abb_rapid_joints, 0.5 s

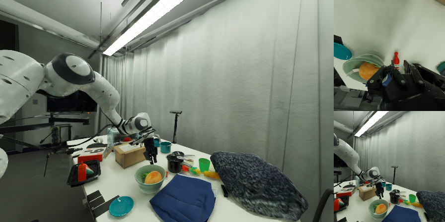R joints 50 37 -35 -106 1 134 91, 623 131 73, 6 -34 -94, 95 32 -5, 41. Camera 178 -393 449, 73 68 -4, 69 -73 3
MoveAbsJ [49.7,37.1,-35.1,-105.7,0.6,134.4,90.7], vmax, fine, tool0;
g_MoveTo 40.5;

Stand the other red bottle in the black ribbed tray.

MoveAbsJ [49.9,38.7,-34.7,-103.0,1.0,131.4,92.1], vmax, fine, tool0;
g_MoveTo 39.8;
